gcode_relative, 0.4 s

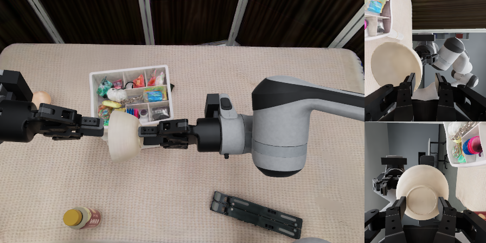R 323 57 298, -4 100 -2, 0 -2 -100, 50. L 317 153 368, 3 -97 -25, 1 -25 97, 34. Camera 147 -21 841, 36 1 -93, 2 -100 0

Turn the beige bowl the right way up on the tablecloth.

T1 G91 G1 X-0.3 Y-0.1 Z-0.2 A0.0 B0.1 C0.0 S10.2
T2 G91 G1 X-0.1 Y-7.8 Z-1.7 A0.0 B0.0 C0.0 S33.5
